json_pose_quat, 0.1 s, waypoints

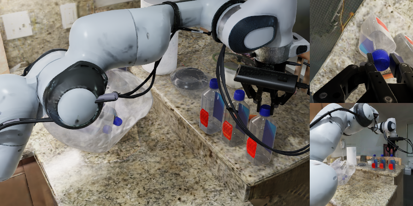R 750 -52 297, 15 3 -99, -53 85 -6, 31. Camera 60 -622 886, 43 71 -56, 86 -52 0
{"arm": {"position": [0.750, -0.052, 0.297], "rotation": [0.077, -0.278, 0.958, -0.008], "gripper": 0.031}}

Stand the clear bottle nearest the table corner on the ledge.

{"arm": {"position": [0.753, -0.032, 0.303], "rotation": [0.084, -0.321, 0.943, 0.016], "gripper": 0.000}}
